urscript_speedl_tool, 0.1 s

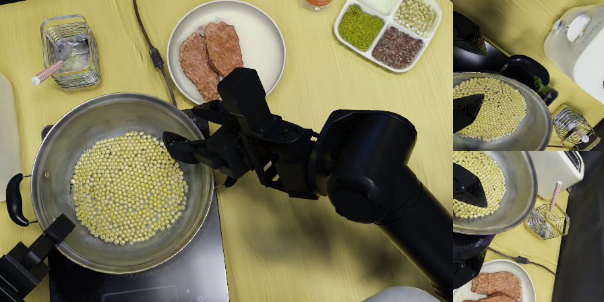R -71 899 253, -65 65 40, 68 25 69, 57. L -261 902 80, 12 86 50, 70 -43 57, 58. Camera 1025, 0 97 23, 100 0 0

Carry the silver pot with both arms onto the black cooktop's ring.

speedl(in_tool([0.056, -0.015, -0.169, 0.00, 0.00, 0.00]), a=5) # right
rq_move(1) # right
speedl(in_tool([0.022, 0.028, -0.154, -0.03, -0.01, 0.01]), a=5) # left
rq_move(0) # left
